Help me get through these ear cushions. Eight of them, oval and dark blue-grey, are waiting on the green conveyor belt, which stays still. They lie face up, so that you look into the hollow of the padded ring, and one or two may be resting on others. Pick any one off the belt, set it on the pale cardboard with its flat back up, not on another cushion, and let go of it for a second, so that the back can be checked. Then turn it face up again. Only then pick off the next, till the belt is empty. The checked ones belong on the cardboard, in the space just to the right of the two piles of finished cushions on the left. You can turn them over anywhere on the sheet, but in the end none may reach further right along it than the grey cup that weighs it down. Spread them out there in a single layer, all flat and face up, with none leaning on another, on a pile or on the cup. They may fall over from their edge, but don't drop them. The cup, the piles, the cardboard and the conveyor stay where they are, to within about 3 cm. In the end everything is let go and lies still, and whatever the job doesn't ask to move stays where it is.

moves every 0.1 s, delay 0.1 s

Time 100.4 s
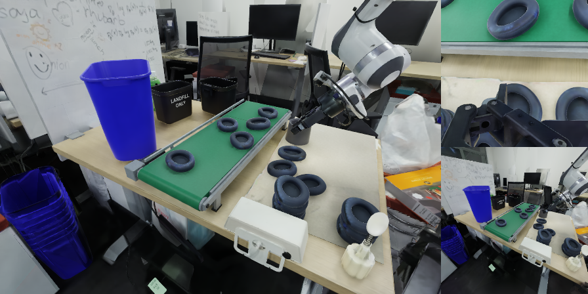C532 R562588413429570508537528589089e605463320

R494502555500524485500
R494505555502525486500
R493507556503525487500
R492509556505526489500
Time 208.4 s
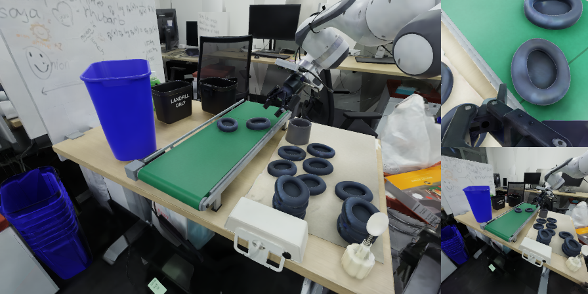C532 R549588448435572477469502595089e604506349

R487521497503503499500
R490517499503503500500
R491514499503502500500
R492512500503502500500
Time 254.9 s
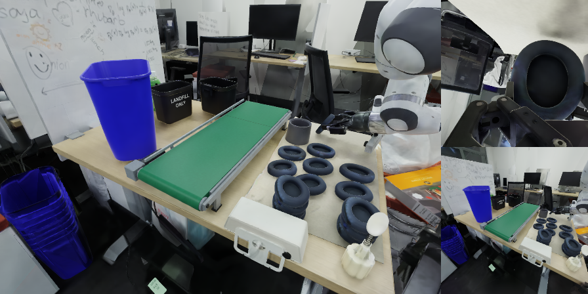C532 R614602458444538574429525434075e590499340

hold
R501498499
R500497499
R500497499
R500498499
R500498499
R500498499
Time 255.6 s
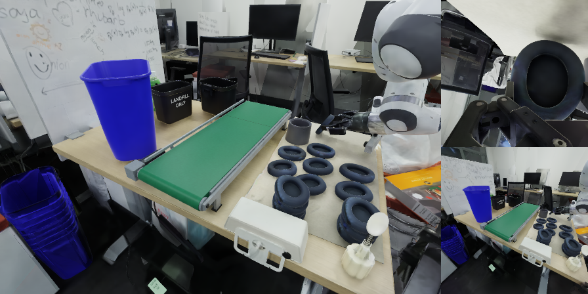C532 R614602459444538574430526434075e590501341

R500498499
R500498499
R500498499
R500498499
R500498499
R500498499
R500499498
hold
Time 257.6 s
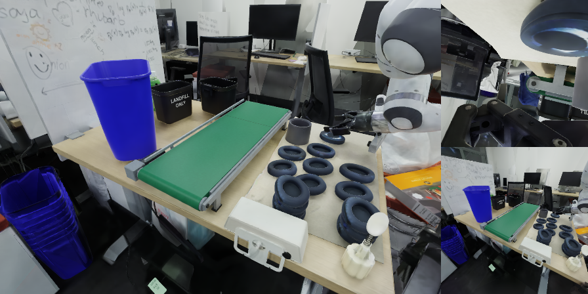C532 R616602455444543571430520432089e591498340

R526492479483502500500
R516496486488502500500
R513500488490501500500
R511502490491501499500
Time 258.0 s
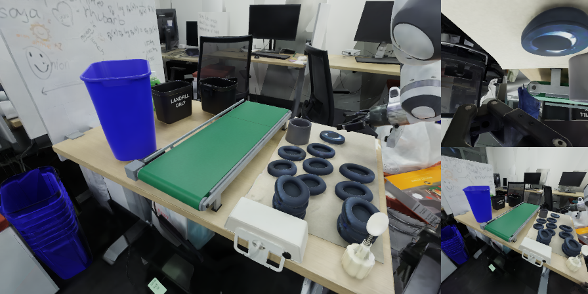C532 R624599449444552564429510430089e593493339

R512503491491501499500
R512501492491501499500
R511500493492501499500
R510499494493501499500
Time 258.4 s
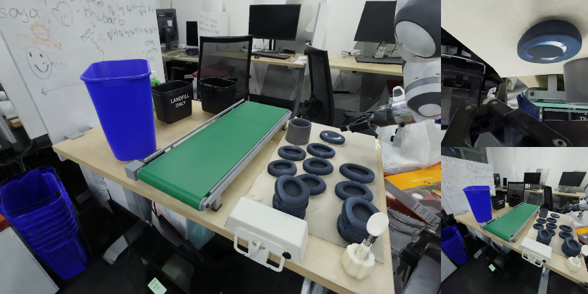C532 R626600446444557560429505430089e593492339

R510499494493501500500
R510500495493501500500
R508499497495501500500
R506499499496501500500
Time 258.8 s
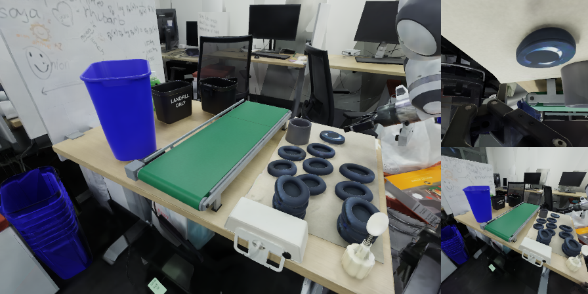C532 R628600444445560558429501430089e593492339

R504499500
R503499501
R503498501
R503498501
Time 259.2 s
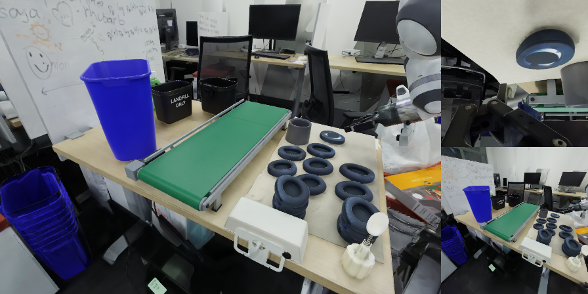C532 R629600444445560557428500430089e593492339

R503498502
R502499502
R501500502
R500501502
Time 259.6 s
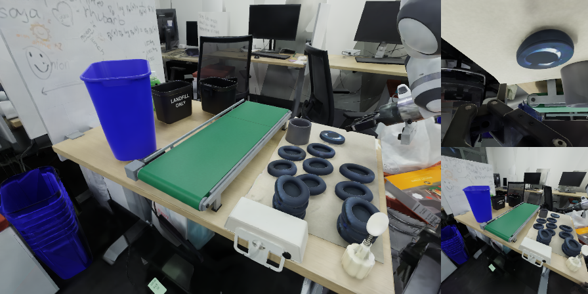C532 R629599444445561557428499431089e594491338

R500501503
R500501502
R501502502
R501502501
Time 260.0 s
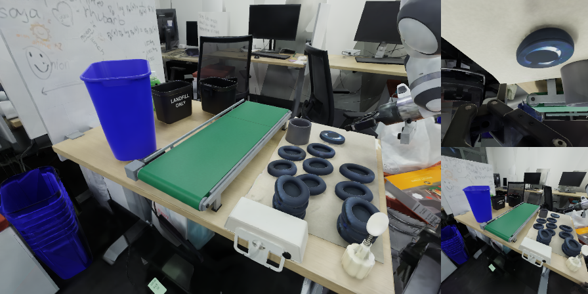C532 R629599444445561556428499430089e594491338

R502502501
R502502501
R501502501
R501502501
R501502500
R501502500
R501502500
R500502500
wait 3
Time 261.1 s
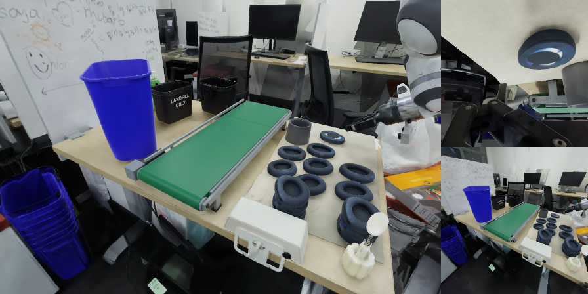C532 R630599444445562556428499431089e594492339

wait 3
R495512498500503500500
R490525497500506500500
R491523497501506499500
R490526499501508499500
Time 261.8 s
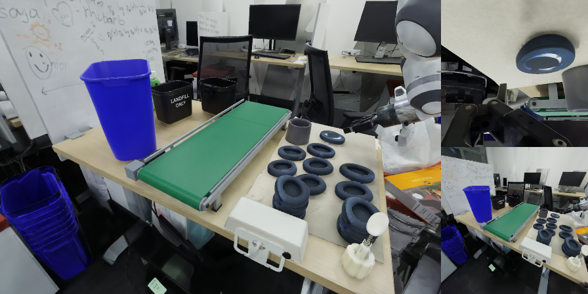C532 R628603444446562557427499432089e593493339

R492524500502509499500
R492522502502509499500
R494516501502507499500
R496513503502505498500
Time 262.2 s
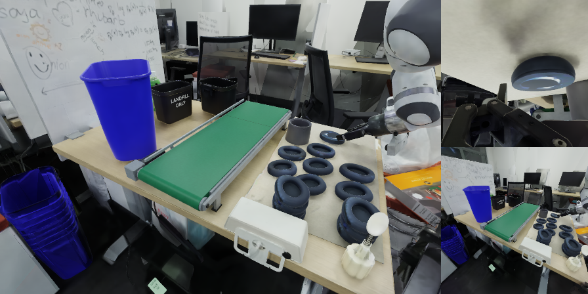C532 R625611444450562561422498438089e591496339

R498509505502504498500
R498508507502503498500
R498507507502503499500
R498506506502502499500
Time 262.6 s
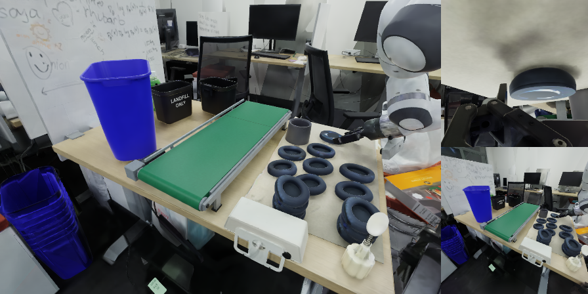C532 R624614445452562562420499440089e589498339

R498506507
R498505508
R498505509
R499504507
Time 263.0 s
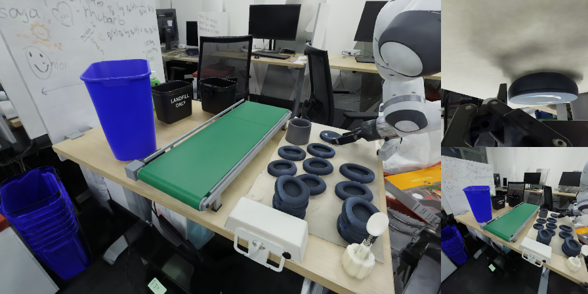C532 R622616446452562562420499440089e589500339

R501503506
R502501504
R503500504
R503500503
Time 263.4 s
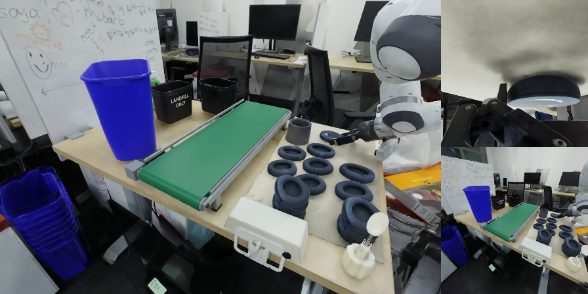C532 R622617447453562562420499440089e589501340

R503499503
R502500502
hold
hold
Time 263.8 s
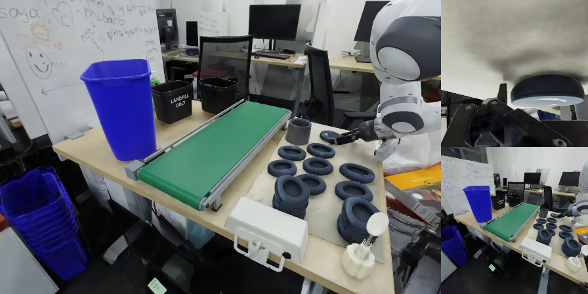C532 R622617448454562564419500441089e588501340

hold
hold
hold
R500499500500500499466
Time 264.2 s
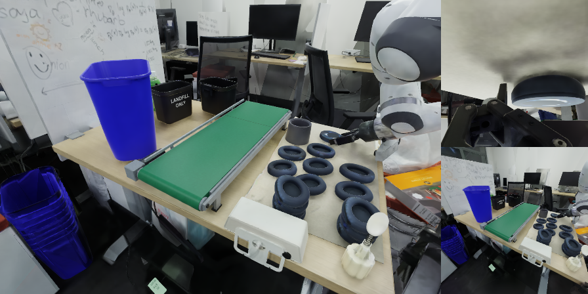C532 R622617448454562564419500442089e588501340

R500499500500500499466
R499499500500500499470
R499499499500500500479
R499492499500500500482
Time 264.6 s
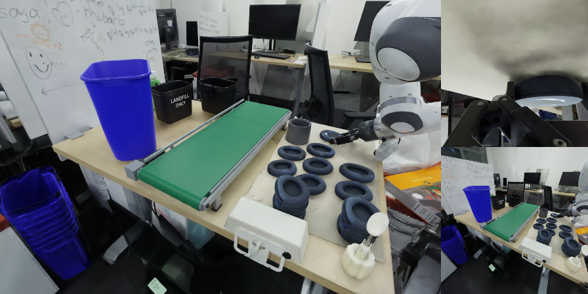C532 R622617448454562564419500442074e588501340

R499484499500500500482
R499473497498502503482
R499462495496505506490
R499465490493510513490
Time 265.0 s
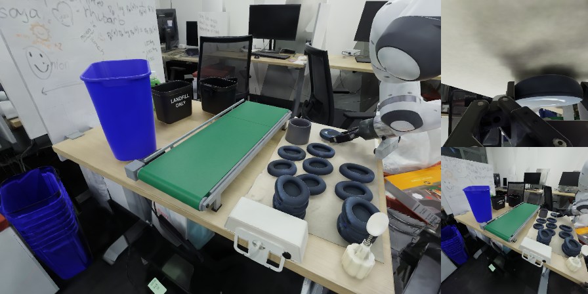C532 R622614449455561565418500442074e588500339

R499472485490513517490
R499481482488515521490
R499486480487515522490
R498488481487516523490
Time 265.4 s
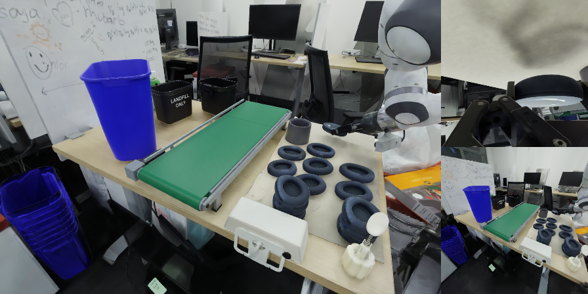C532 R623608448455560566413485453074e589494337

R498488482487515524490
R498487483487515524490
R498486484487515525490
R498485484487515525490e527468496
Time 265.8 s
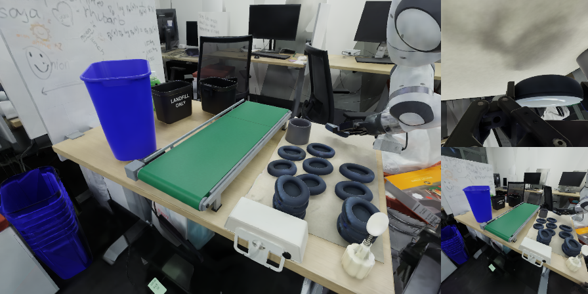C532 R623607445453558567412463471074e592491337

R497485484487515525490e527469495
R497484484487515525490
R497484484487515525490
R497485483487514525490
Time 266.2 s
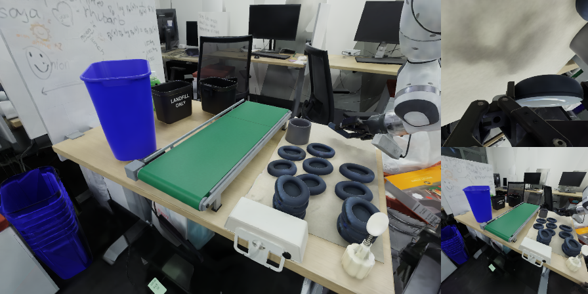C532 R623605443452555568419442489074e596486337

R497486482487514525490
R497487482486514525490
R497487483486514526490
R497487483486513526490
